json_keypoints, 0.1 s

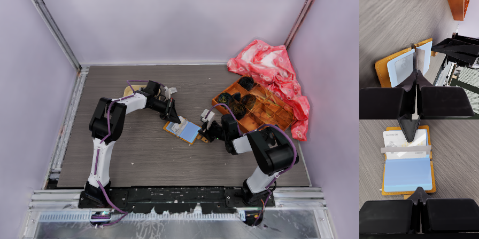R 307 -114 22, 50 75 -43, 83 -55 0, 0. L 360 -11 32, -11 -86 -50, -27 -46 85, 0. Camera -158 -29 966, 49 1 -87, -1 -100 -2
{"right": {"points": [246.6, -204.1, 73.1, 298.3, -108.2, 21.8, 315.0, -119.3, 21.8]}, "left": {"points": [373.3, 92.0, 91.9, 357.4, -15.7, 40.4, 362.9, -6.4, 23.2]}}

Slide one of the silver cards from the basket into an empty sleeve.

{"right": {"points": [247.2, -204.3, 73.6, 299.3, -109.8, 20.1, 315.8, -121.1, 19.9]}, "left": {"points": [373.7, 89.3, 95.1, 357.7, -19.1, 45.3, 363.0, -10.2, 28.2]}}
